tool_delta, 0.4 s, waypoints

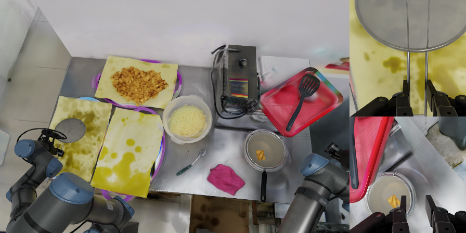R 607 906 206, 7 92 39, 74 21 -64, 27. L -623 1244 296, -3 98 20, 95 9 -30, 24. Camera 1307, 0 93 37, 100 0 0

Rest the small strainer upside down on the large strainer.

R500500500500500500499 L507503467499501502476
